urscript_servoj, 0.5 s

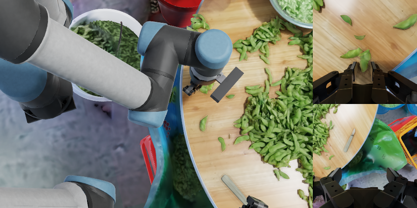R joints -203 -117 115 -89 -90 17, 331 -227 309, 0 -1 -100, -65 -76 0, 85. L joints -212 -80 134 -144 -90 27, 414 127 21, 0 0 -100, -86 -51 0, 27. Camera 223 -82 1061, 6 18 -98, 95 -30 0
servoj([-3.5479, -2.0385, 2.0151, -1.5528, -1.5717, 0.2958]) # right
rq_move(0) # right
servoj([-3.7035, -1.3918, 2.3373, -2.5173, -1.5710, 0.4738]) # left
rq_move(175) # left

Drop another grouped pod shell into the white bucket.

servoj([-3.7049, -1.4212, 2.3537, -2.5049, -1.5711, 0.4727]) # left
rq_move(255) # left
